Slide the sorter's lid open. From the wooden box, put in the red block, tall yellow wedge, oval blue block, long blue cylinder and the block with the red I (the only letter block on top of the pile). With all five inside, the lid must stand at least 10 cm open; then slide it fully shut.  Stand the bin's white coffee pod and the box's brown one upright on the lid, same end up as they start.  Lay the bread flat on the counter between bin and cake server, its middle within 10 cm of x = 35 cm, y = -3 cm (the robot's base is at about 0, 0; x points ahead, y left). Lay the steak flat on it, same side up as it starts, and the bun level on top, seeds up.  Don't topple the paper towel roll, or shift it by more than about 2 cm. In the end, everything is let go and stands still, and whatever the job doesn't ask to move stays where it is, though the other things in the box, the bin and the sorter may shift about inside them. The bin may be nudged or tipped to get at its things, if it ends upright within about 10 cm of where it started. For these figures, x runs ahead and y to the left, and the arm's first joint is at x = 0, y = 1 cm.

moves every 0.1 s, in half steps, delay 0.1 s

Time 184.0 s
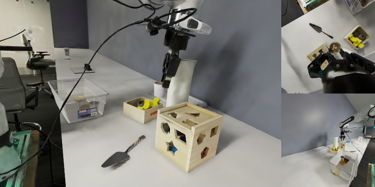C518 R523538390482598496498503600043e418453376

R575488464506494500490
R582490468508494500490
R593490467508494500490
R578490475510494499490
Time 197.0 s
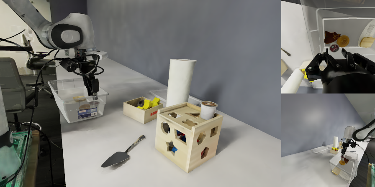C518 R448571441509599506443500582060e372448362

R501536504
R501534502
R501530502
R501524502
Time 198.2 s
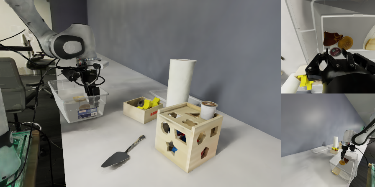C518 R449580441508599506443500582060e378447367

hold
hold
hold
hold
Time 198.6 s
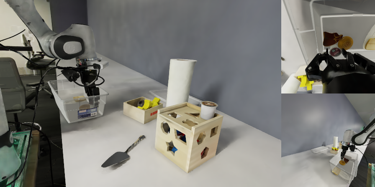C518 R449580441508599506444500583060e378447368

R500500500498500499460
R500500500498500499460
R500500500500500500460
R500500500500500500460
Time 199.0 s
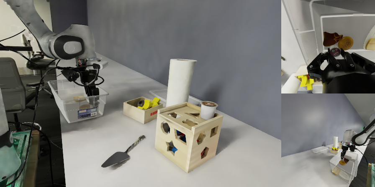C518 R449580441509599505444501583046e378447368

R500500500500500500460
R500500500500500500460
R500500500500500500460
hold
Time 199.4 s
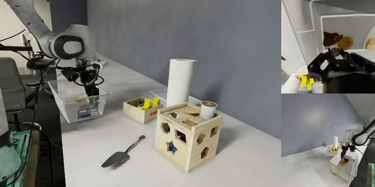C518 R449580441509599505444501583044e378447367

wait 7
R498478499
R495454497
R490418495
R485384492
R481360491
R476350490
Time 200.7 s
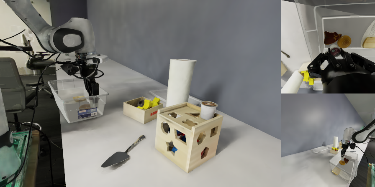C518 R449575441510599504444502583044e374447364

R474352489
R474356489504498505490
R487380483504498507490
R503400480504498507490
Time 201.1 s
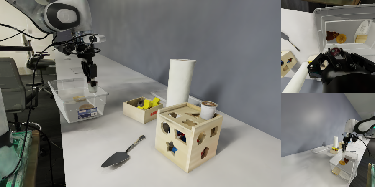C518 R448555439512599503445504584044e362451355

R529430471504500507490
R551452460502502508490
R569464451502502506490
R554474462
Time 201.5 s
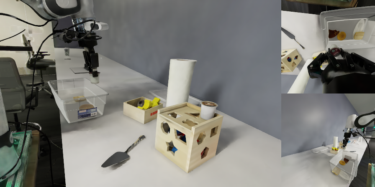C518 R453543434512599505449502586044e359453351

R557478465500500506490
R563478465498500507490
R574476460498500507490
R558480469498498507490
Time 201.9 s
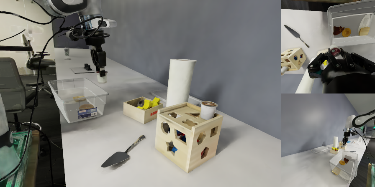C518 R462540428512599505452502588044e361452353

R561482468498498507490
R565480465498500507490
R576478459500502506490
R560480468500500506490
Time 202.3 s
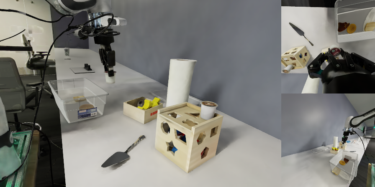C518 R472539423512599504455502589044e365450356

R563480467500500506490
R567480466500500506490
R578478459499500504490
R561482468497498505490
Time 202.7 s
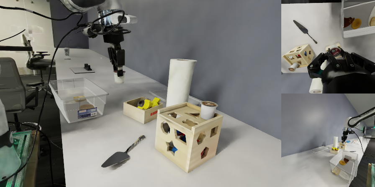C518 R482537418512599504459501591044e370449359

R565482465498500507490
R569482466498500507490
R580480458500500506490
R563484465
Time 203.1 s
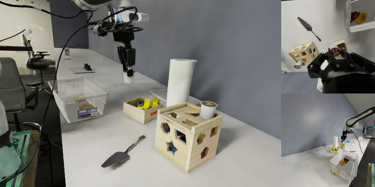C518 R492535412512599504462501592044e376447362

R567486464500500506490
R569484464498500507490
R578482459498502507490
R563484467
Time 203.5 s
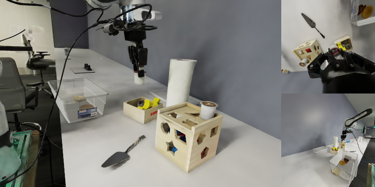C518 R502534407512599503465501594044e382447364

R567486466499500504490
R571488465499500504490
R580486458499500504490
R564488469
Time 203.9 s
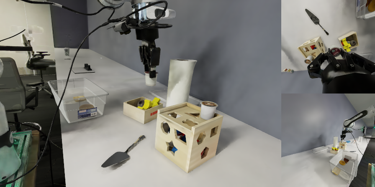C518 R512533401513599502469502595044e390447367

R568490468500500506490
R572492469502500508490
R581492464502502508490
R564492475504500507490
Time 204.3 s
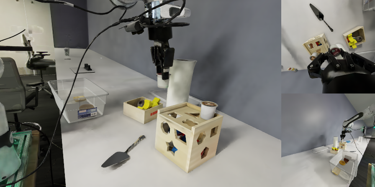C518 R520533396513599501471503596044e396447369

R566498475504500505490
R570502476504500505490
R573502473504500505490
R568518476504500505490
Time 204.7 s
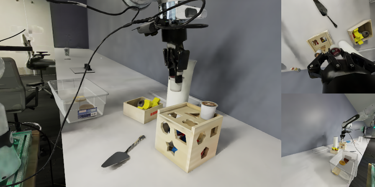C518 R531534389513599500475503597044e406449371

R557532482504500505490
R538526493504498505490
R526528503505496503490
R519526509506494500490
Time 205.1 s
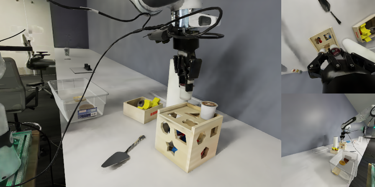C518 R538539385510599499478503597044e414451373

R515524510506494500490
R510524507506494500490
R508520506506494500490
R506518507506494498490
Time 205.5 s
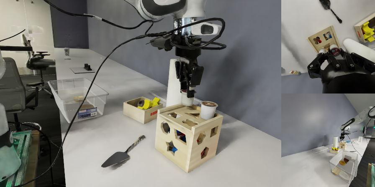C518 R540544385510600499478503598044e416452374

R504516507506494498490
R500514508506494498490
R498514509506494498490
R498512509506494498490
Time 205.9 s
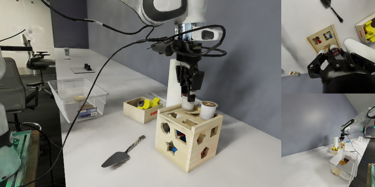C518 R541547385510599499478503598044e418453375

R498506509504494501490
R498502509504494501490
R500498508506494498490
R500498508506494498490
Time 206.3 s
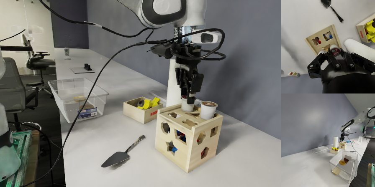C518 R541549385510599499478503598044e418453375

R500498508506494500490
R498498509504494501490
R500498506504494499490
R499496504
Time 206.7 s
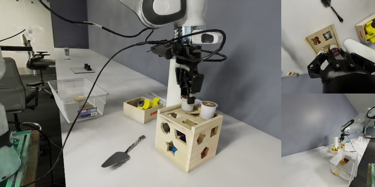C518 R541549385510599501477502597044e418453375

R499498504
R499498504
R497498505
R497498503
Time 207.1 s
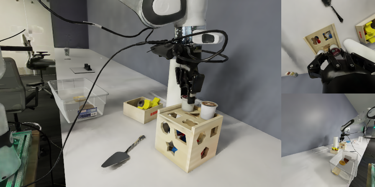C518 R541549385510599502475501597044e418453375

hold
hold
R498498499
R498496499
R498496499
R498496501
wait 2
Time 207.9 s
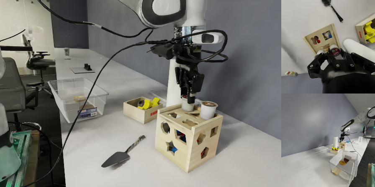C518 R541548386511599502475501597044e418453375

hold
hold
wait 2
R498502501501502502514
R498500501501502502514
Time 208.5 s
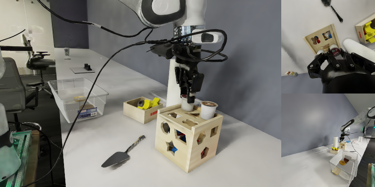C518 R541548386511599502475501597044e418453375

R498500501501502502514
R500500500501502502508
hold
hold
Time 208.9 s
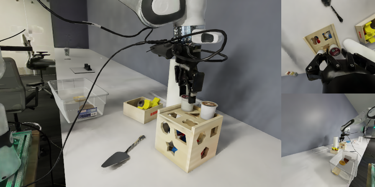C518 R540548386511599502475501597058e418453375

hold
hold
hold
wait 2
R504472499
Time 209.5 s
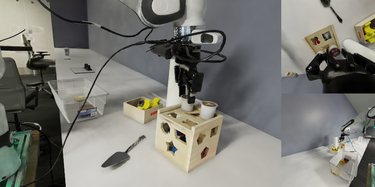C518 R540548386510599502476500597058e418453375

R504444499
R497434503
R488434508
R460458522500496500500
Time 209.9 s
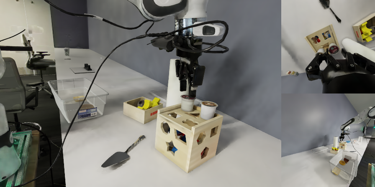C518 R540542386510599503476500597058e416452374

R438480537501494502500
R422498547501492502500
R411510551501492504500
R404514549501492502500
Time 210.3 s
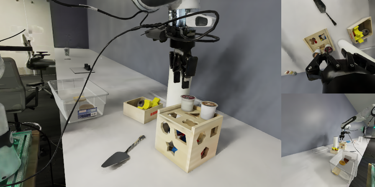C518 R534538392508600505474497596058e411450373

R401514545501492502500
R425510528498494501500
R425510528499494498500
R423512530499494498500
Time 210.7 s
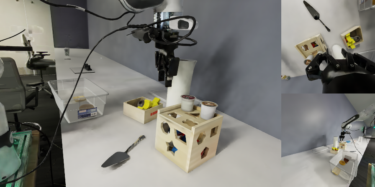C518 R522539399504600508471494596058e403448371

R415516539499492498500
R435514529499494496500
R434512531499494496500
R431514534501494496500
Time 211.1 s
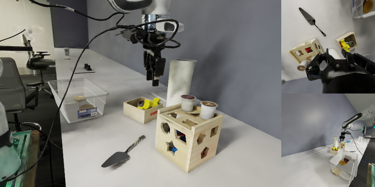C518 R511540405502600509468492595058e397447369

R422516541501494496500
R440512532501494496500
R437512535503494495500
R433512536503494495500
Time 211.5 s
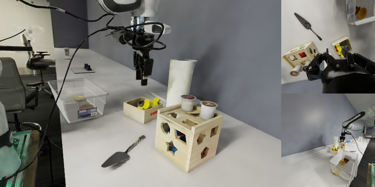C518 R502542410500600509466491594058e391447368

R423516545505494496500
R442514536505496494500
R438512539505496494500
R432514540505496496500
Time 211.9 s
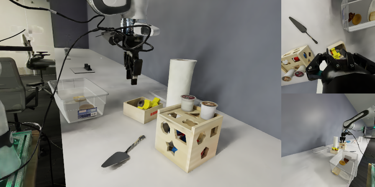C518 R492543416498599510463490592058e386447365

R422516547505496496500
R442512536505496496500
R440512536505496496500
R434512540505496496500
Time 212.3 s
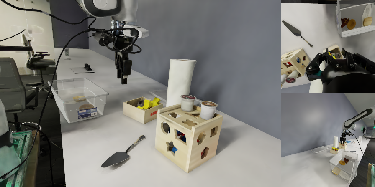C518 R482544422496599512461488591058e381447363

R424516547505496496500
R442514536505496494500
R440512536505496494500
R436512537507496496500
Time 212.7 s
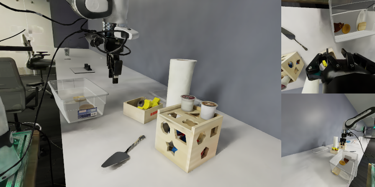C518 R473546428494599513459486590058e376447361

R426514546508496498500
R445512534505496496500
R442514536505496494500
R438514539505496496500
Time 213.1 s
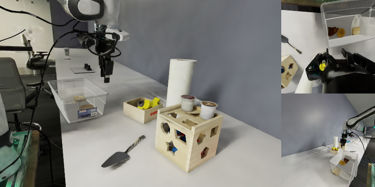C518 R463547434492599515457483588058e373448359

R426516546507496496500
R445512534505498496500
R443512535505498496500
R440512536507498496500
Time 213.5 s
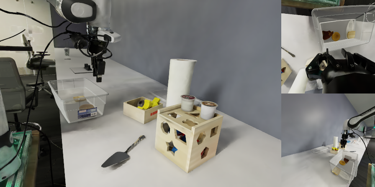C518 R453548440490598516455481587058e370449357

R430514545507496496500
R445512533505496494500
R443512533505496496500
R440512538505498496500
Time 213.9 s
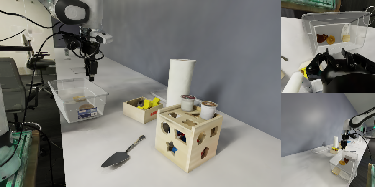C518 R443549446488598517452479585058e368450355

R430512545508496498500
R447512534505498496500
R445512534505498496500
R442512537507498496500
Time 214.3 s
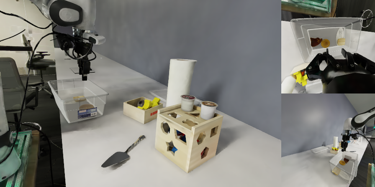C518 R433550452486597519451477584058e367450353

R432512545508496498500
R449512533505498496500
R447512534505498496500
R444514537507498496500
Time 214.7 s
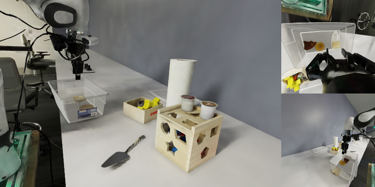C518 R424551458484597520449475582058e367451352

R432514545508496498500
R449514533505498496500
R457526531505498496500
R463540531
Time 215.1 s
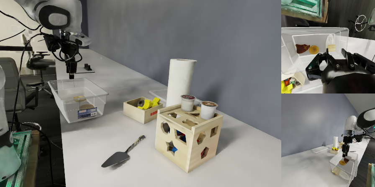C518 R414551464483596522447472580058e367451352

R471568529
R479588527
R488594522
R495582518
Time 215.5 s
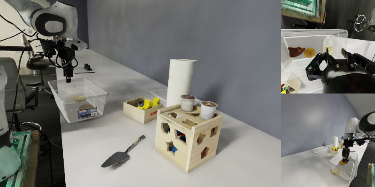C518 R409559467483596523447471580058e369450354

R499570517
R500558515
R499552513
R501546510503496497500
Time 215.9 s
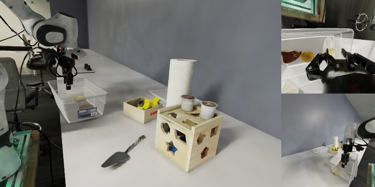C518 R407568469483596522449472581058e374448361

R500540508503494497500
R502534508503494495500
R504532507503496495500
R504530507503496495500
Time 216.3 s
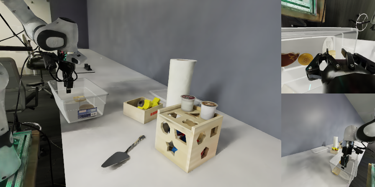C518 R407572470482596522449472581058e376447365

R502530506503496495500
R504526505505496494500
R503522503505494494500
R504516501503494495500
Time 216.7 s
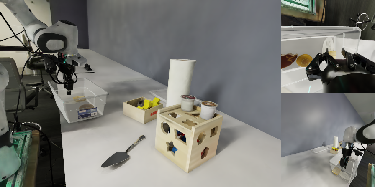C518 R407575471482596522449472581058e378447367

R504512501503494495500
R504510501503496495500
R504510501503496495500
R504510501503496495500
